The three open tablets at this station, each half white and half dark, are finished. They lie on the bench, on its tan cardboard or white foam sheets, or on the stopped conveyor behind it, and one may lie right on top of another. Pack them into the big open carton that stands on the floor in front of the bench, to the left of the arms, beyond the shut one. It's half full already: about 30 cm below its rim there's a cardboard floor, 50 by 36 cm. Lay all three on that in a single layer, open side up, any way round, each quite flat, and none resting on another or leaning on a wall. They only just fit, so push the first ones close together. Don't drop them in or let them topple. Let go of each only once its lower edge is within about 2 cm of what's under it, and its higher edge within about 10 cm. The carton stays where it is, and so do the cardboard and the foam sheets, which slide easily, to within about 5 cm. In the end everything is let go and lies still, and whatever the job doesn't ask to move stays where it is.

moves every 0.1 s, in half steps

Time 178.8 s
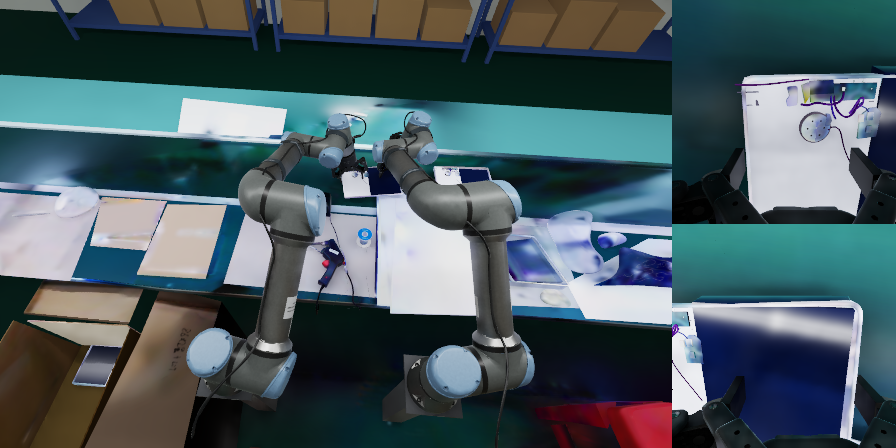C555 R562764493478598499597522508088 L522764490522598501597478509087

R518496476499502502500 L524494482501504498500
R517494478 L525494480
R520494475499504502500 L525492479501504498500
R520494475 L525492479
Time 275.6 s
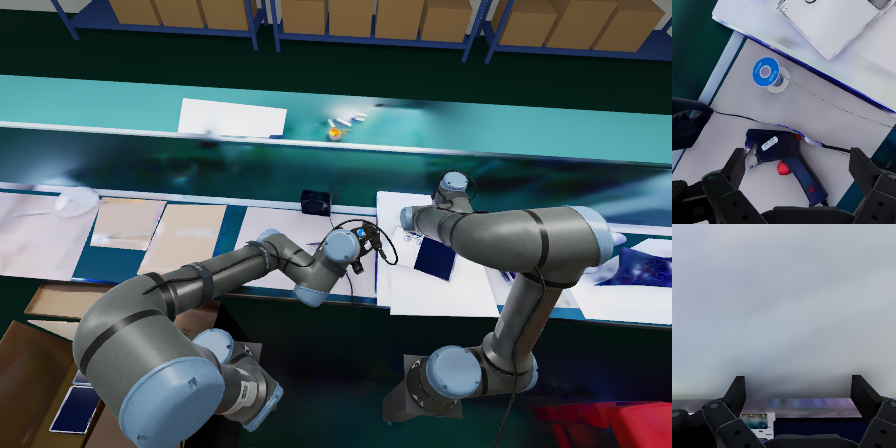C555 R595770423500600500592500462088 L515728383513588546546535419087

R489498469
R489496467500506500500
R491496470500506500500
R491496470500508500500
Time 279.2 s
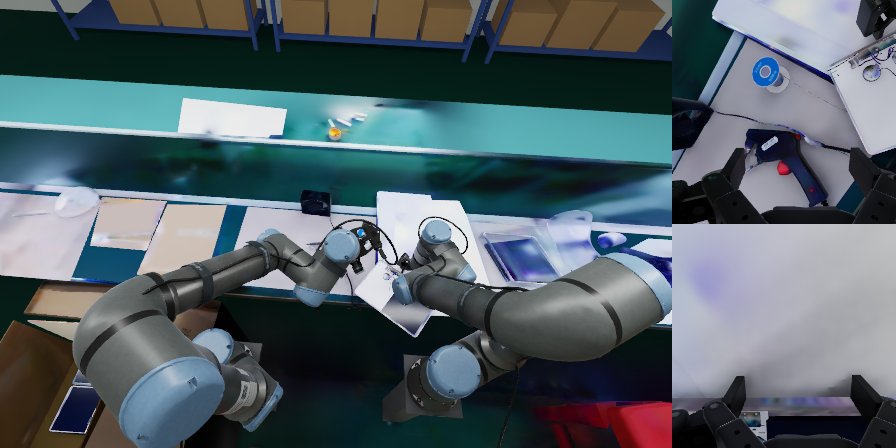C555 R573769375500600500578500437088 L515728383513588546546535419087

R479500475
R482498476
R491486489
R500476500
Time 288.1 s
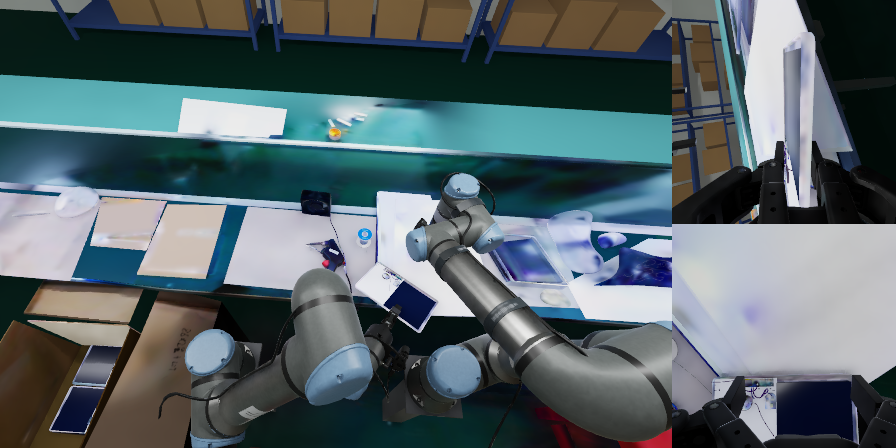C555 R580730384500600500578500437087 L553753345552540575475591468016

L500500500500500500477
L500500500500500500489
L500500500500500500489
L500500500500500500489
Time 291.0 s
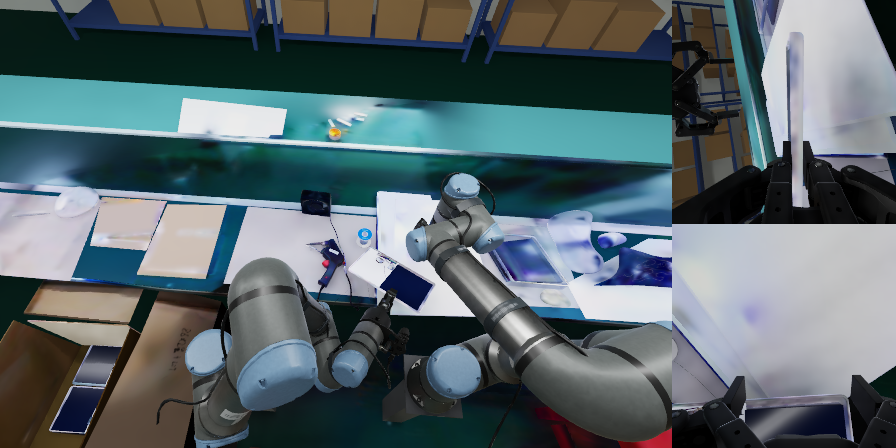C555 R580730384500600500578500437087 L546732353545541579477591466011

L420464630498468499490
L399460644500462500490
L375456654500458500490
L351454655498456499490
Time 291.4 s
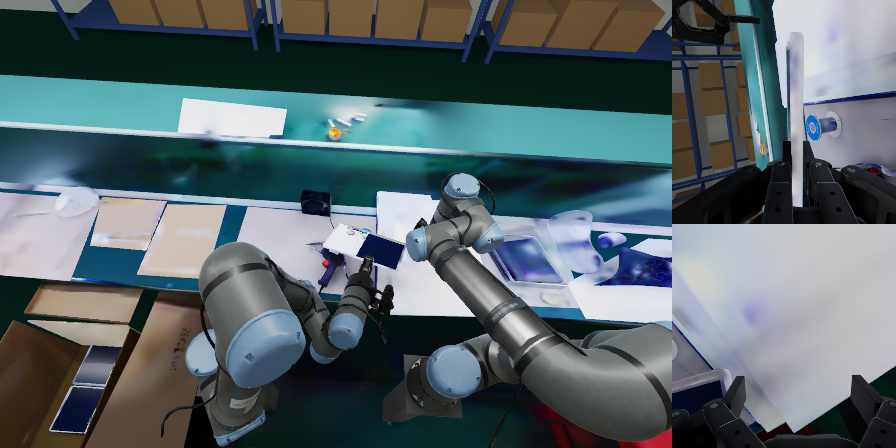C555 R580730384500600500578500437087 L530726376528541587485591462011

L325452651498452499490
L304452640498450499490
L286454624498446499490
L269456602498444499490
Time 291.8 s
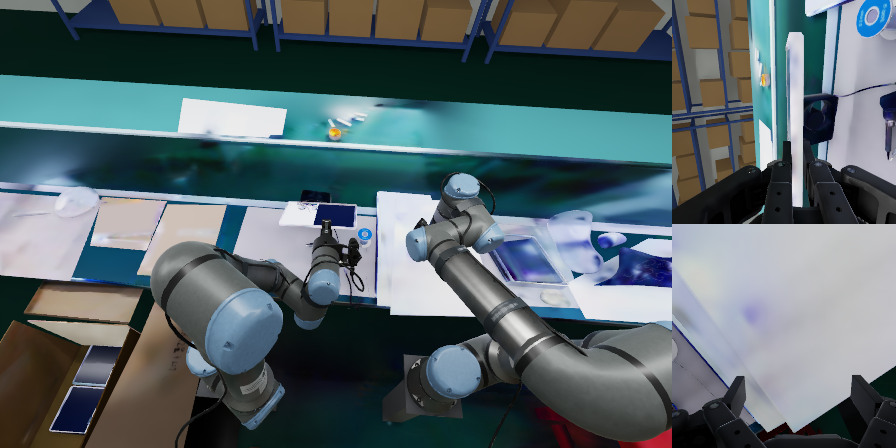C555 R580730384500600500578500437087 L490717405496543590500590457011

L260456578498444499490
L255460554498444499490
L255462529499444497490
L261468501499444497490
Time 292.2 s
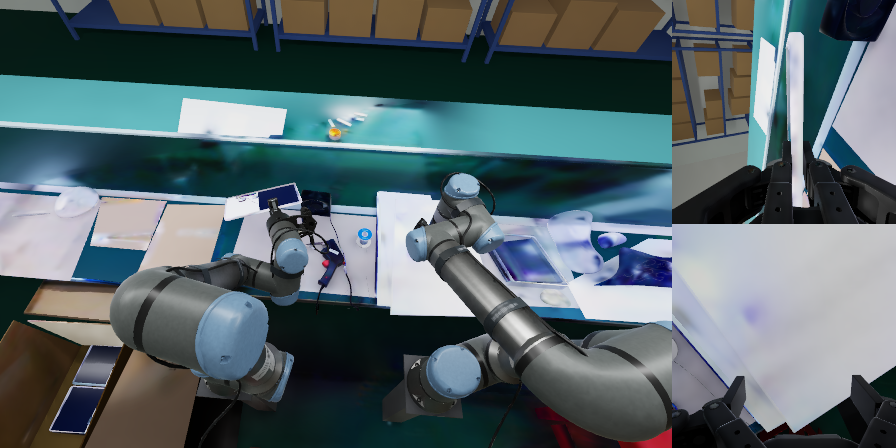C555 R580730384500600500578500437087 L446710414465544583516590459011

L272472478499446497490
L287476459498446499490
L304480443500450500490
L325484431500452500490
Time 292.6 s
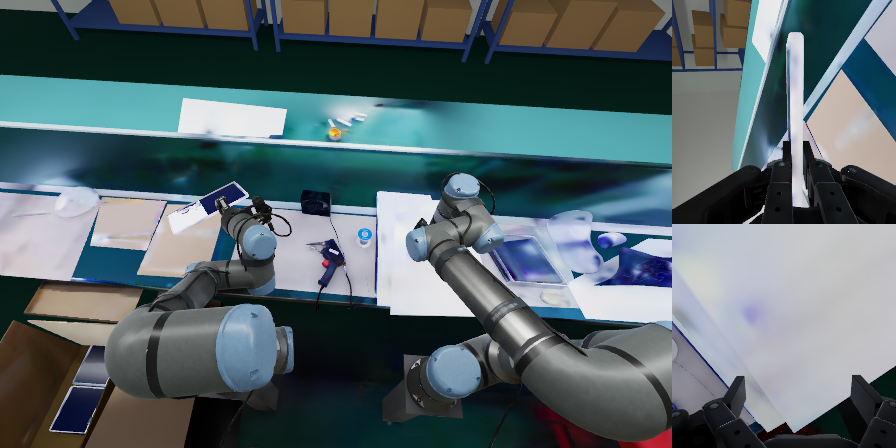C555 R580730384500600500578500437087 L408705406440545567529589466011

L346488423501456498490
L369490422501460498490
L389492426501464498490
L412494433500470500490
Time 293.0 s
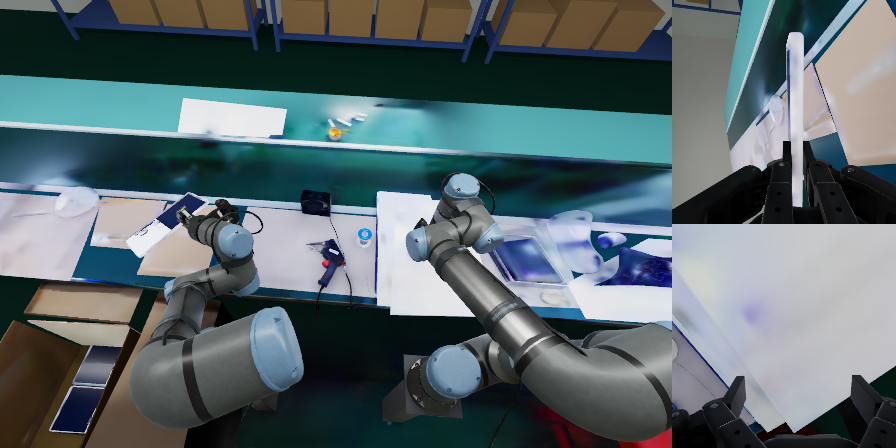C555 R580730384500600500578500437087 L384704393426545550537589475011

L432496443500476500490
L453498456500482500490
L473500473501490498490
L489500488
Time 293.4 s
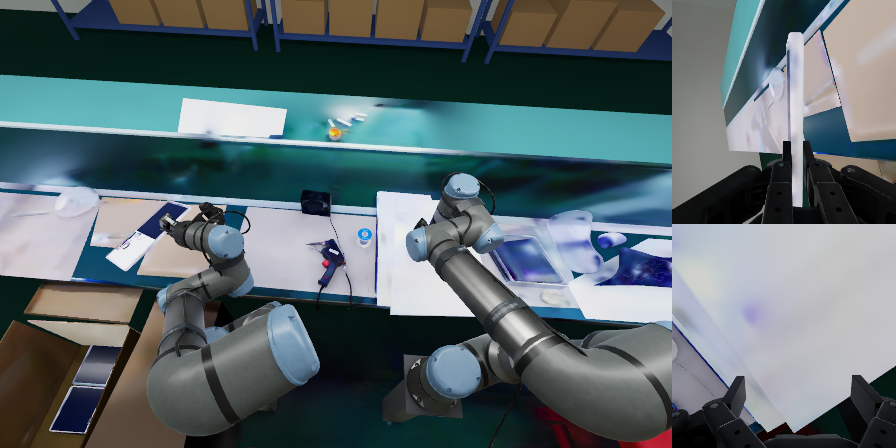C555 R580730384500600500578500437087 L376703386421545542540589479010

L497500497
hold
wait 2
L490500499498496499490
L461504498499486496490
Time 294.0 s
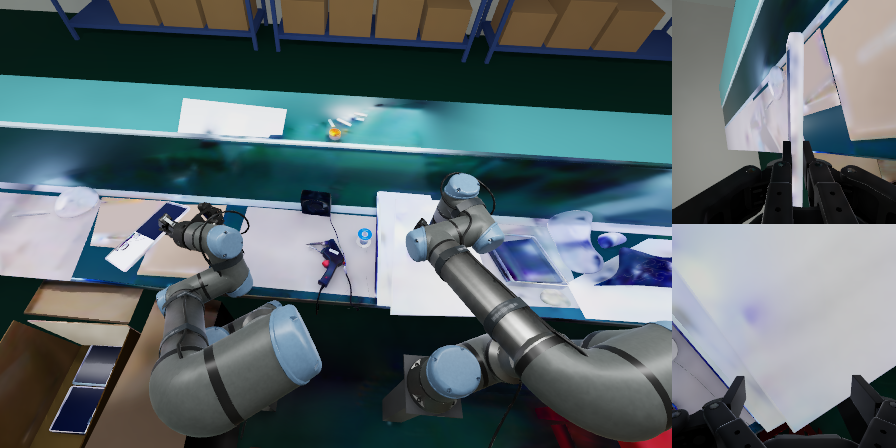C555 R580730384500600500578500437087 L375703385421546541541589479010

L418508493499470489490
L370516481501454484490
L332522462502440482490
L298532437503428478490
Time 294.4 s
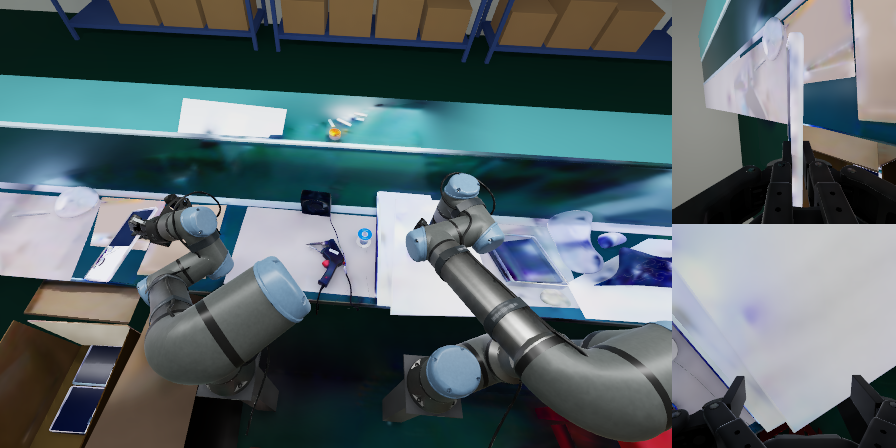C555 R580730384500600500578500437087 L351707381418554517554584494010

L274542405503416478490
L259554365505408476490
L260568323507402479490
L349546374504438487490
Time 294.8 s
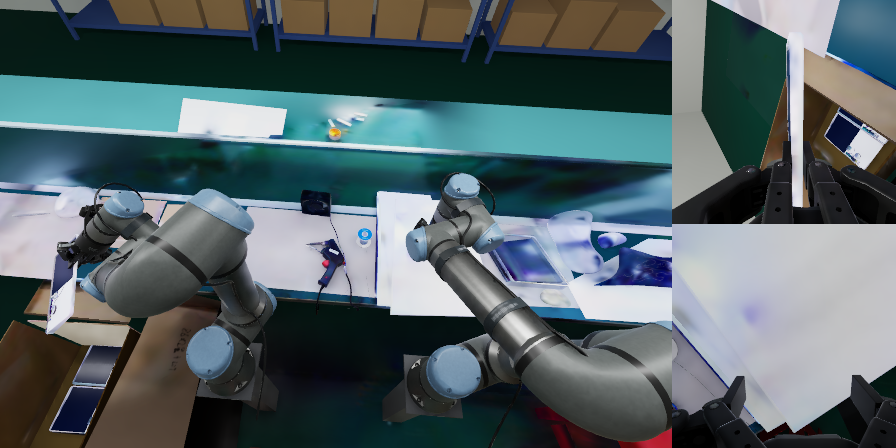C555 R580730384500600500578500437087 L309716356429565474559576529010

L360554350504436489490
L359568308504426489490
L374560325503432490490
L401564314500436492490
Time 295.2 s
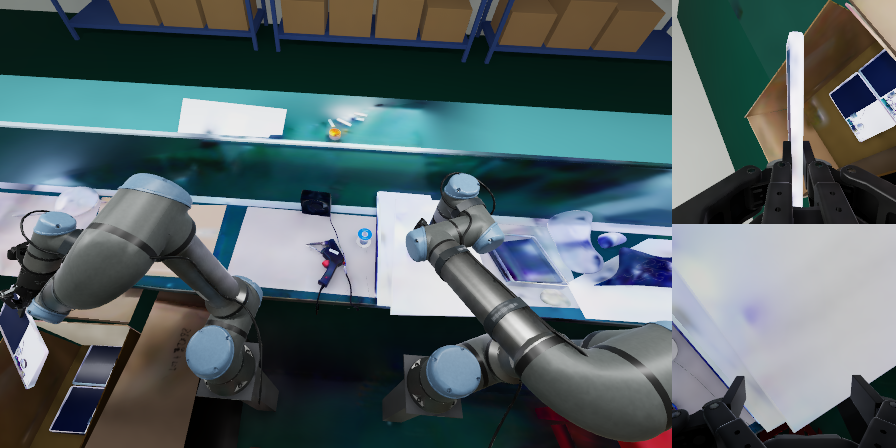C555 R580730384500600500578500437087 L287727327449570450547571552010

L412576284500430492490
L423566304502438492490
L451566313502444494490
L467570301500444494490
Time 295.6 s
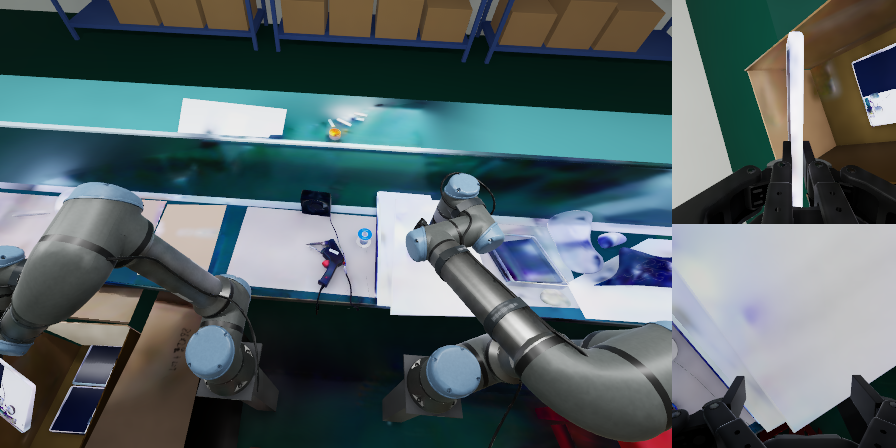C555 R580730384500600500578500437087 L274739292474572436527569567010

L469590241498428493490
L495578287498442493490
L506560339499456496490
L508538400499472497490
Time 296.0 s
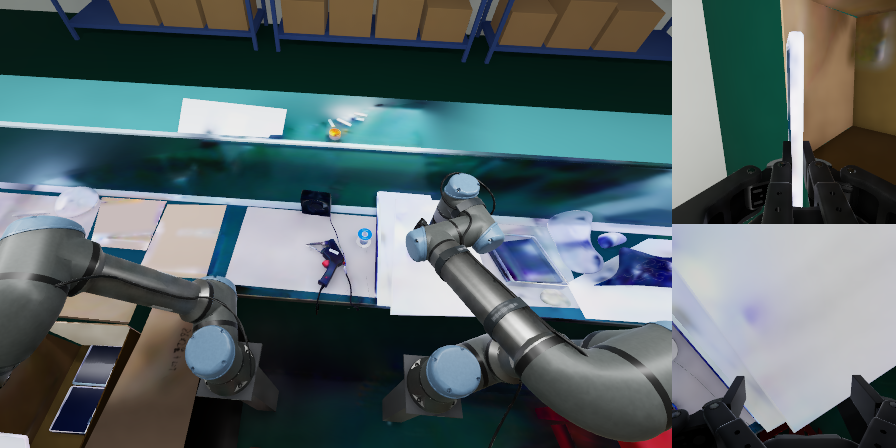C555 R580730384500600500578500437087 L272752257499572431506569572010

L505516458500488500490
L501504490
hold
hold
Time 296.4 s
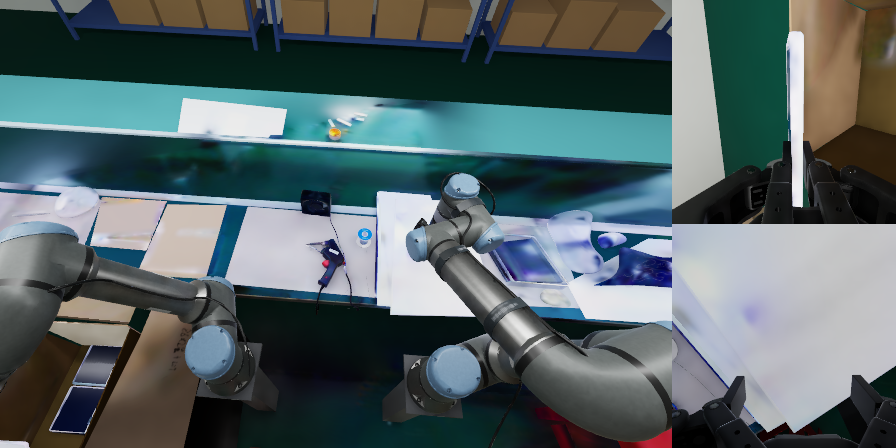C555 R580730384500600500578500437087 L273754252503572431503569572010

hold
L494508498
L476536495
L451578489496500499490
L431624485
L424662487494498498490
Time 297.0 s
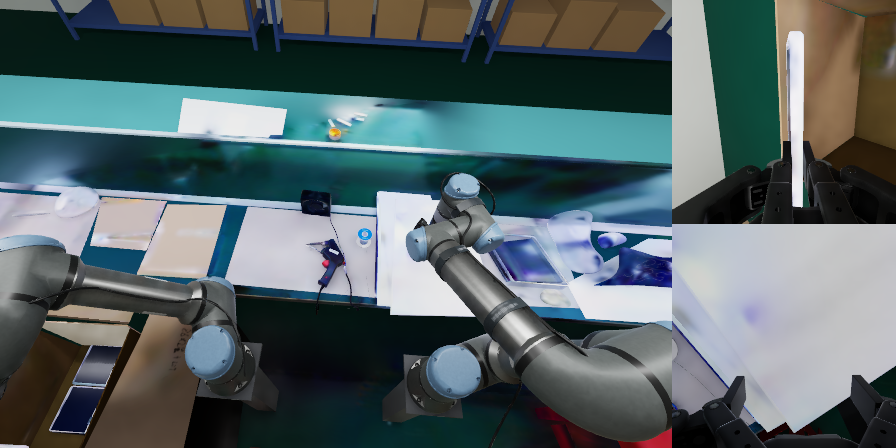C555 R580730384500600500578500437087 L264769250503571429503571571010

L428694490494498500490
L437718493494498500490
L456730495494500500490
L477732501494500500490
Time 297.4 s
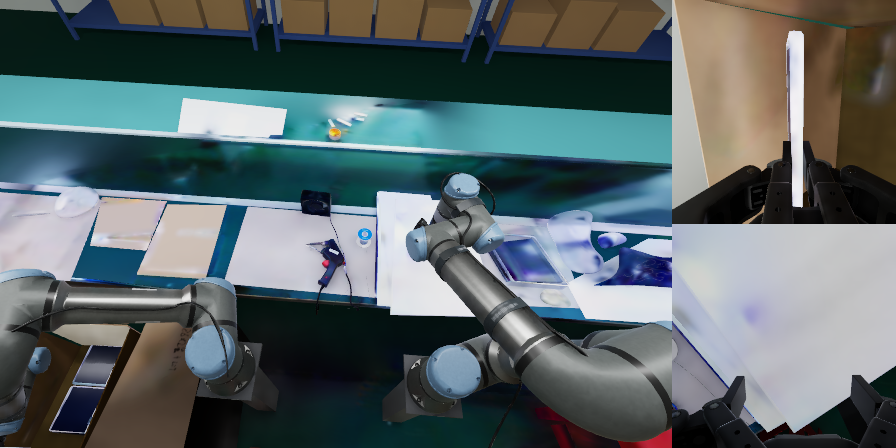C555 R580730384500600500578500437087 L253808248504568427502573568010

L496718505494500500490
L510690507
L517648507496500499490
L515594507
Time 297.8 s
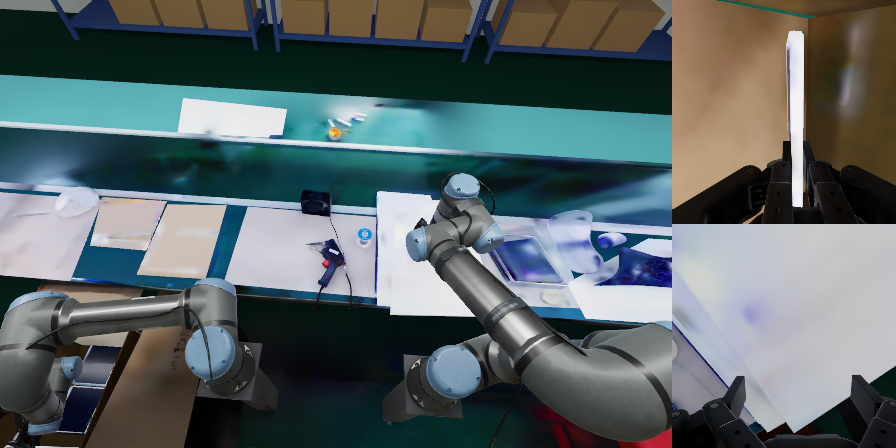C555 R580730384500600500578500437087 L255840249504566425502575566010

L507542504
L501510503
hold
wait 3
L500514500496500501490
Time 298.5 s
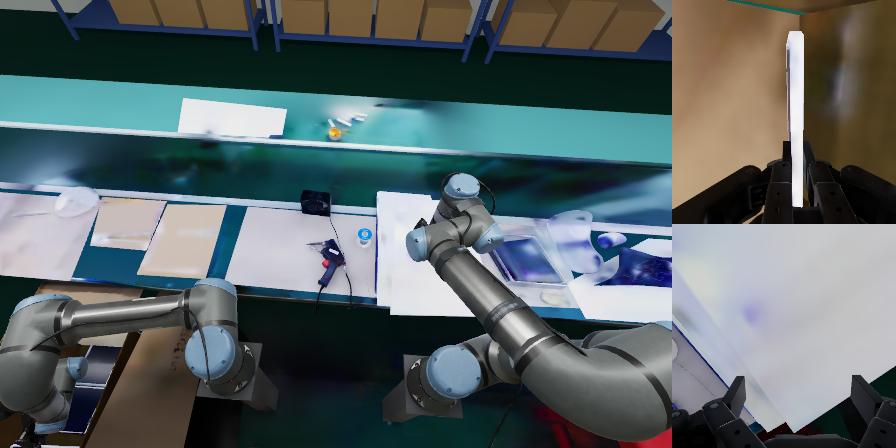C555 R580730384500600500578500437087 L255843250504565424502576565010

L500524500491500501490
L499530502489500501490
L499530502489500501490
L499530502489500501490
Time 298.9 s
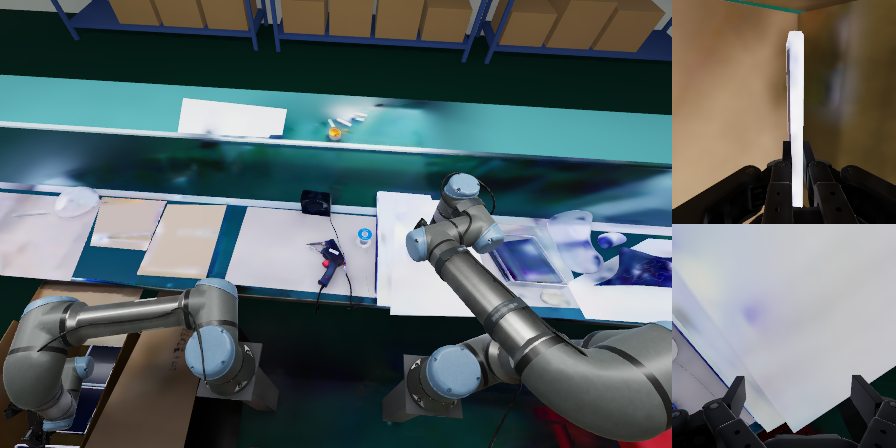C555 R580730384500600500578500437087 L255848250504560420502580560010

L500530500489502501490
L499528502489502501490
L500530500490502499490
L499524497496500501515
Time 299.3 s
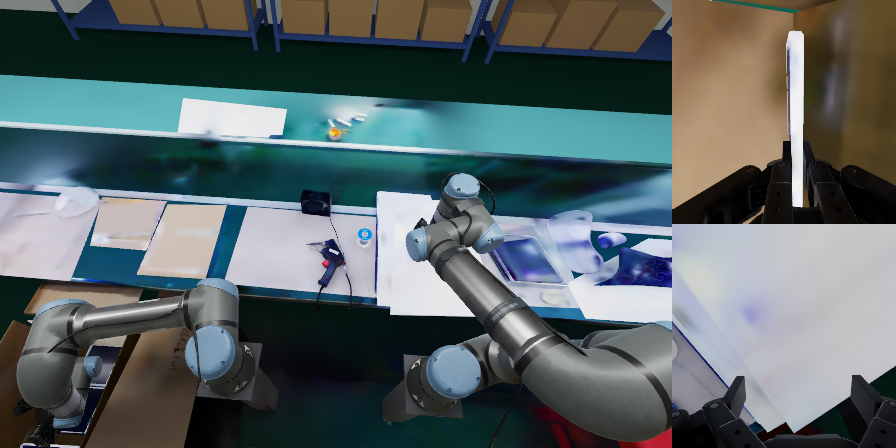C555 R580730384500600500578500437087 L255854250503555417502583555010

L500516492502500501515
L500518494511500499522
L501526496517500499513
L500530500520500498514
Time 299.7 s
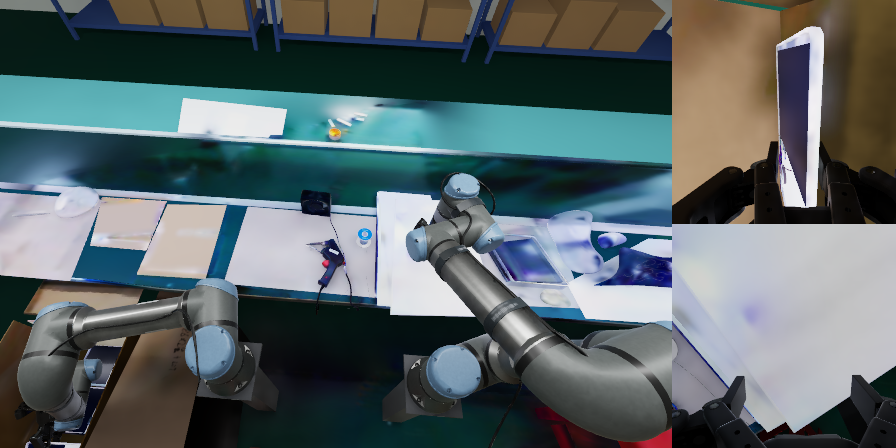C555 R580730384500600500578500437087 L255858249503561421502579561033

L501528498519500500507
L499528496517500499512
L500528494516500501506
L498526493515500500513
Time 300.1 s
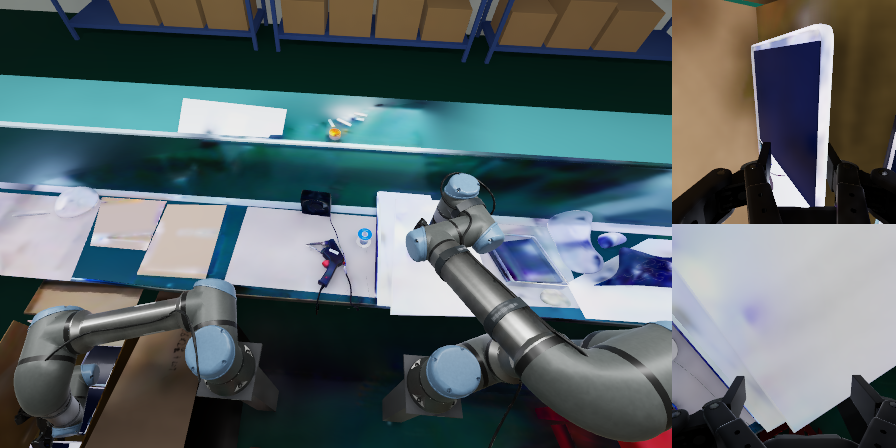C555 R580730384500600500578500437087 L255863249503569428503572569046

L497526495513500500508
L499514504511498499512
L502502515509500499505
L502490521506500500510
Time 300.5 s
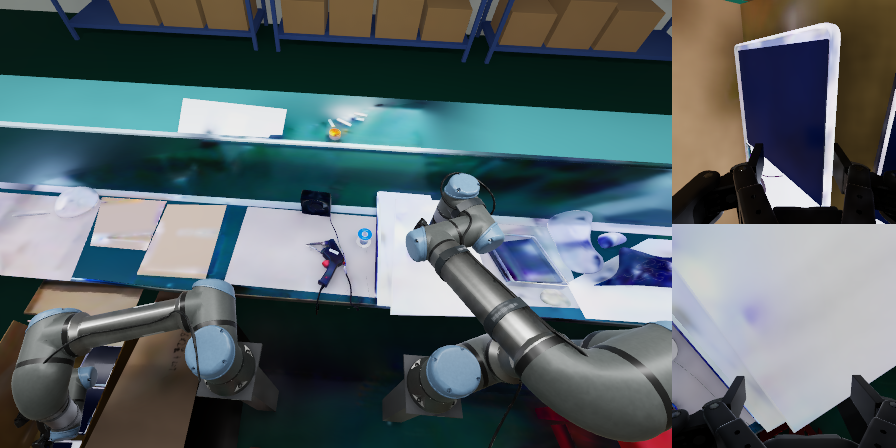C555 R580730384500600500578500437087 L255866250504573432503568573058

L499488525506500500505
L497482524506500500513
L499478523506500500508
L498476518506500500508
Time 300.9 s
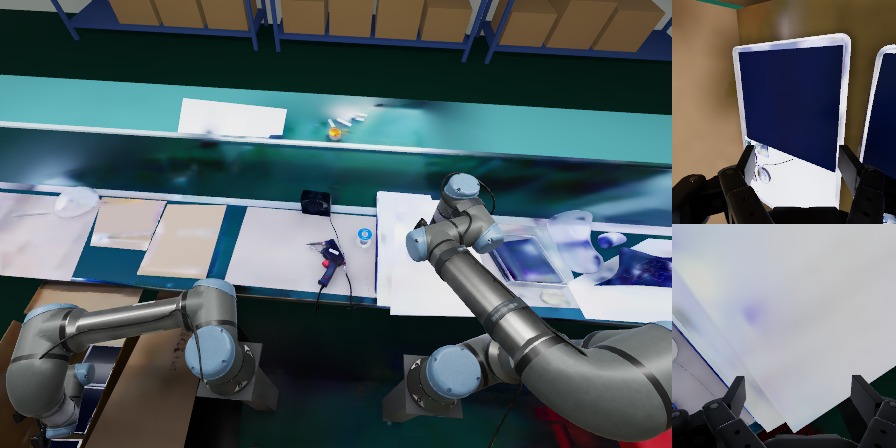C555 R580730384500600500578500437087 L255863254504576435503565576071

L499474510504500501515
L499470504502500501515
L500466500500500500514
L498464499
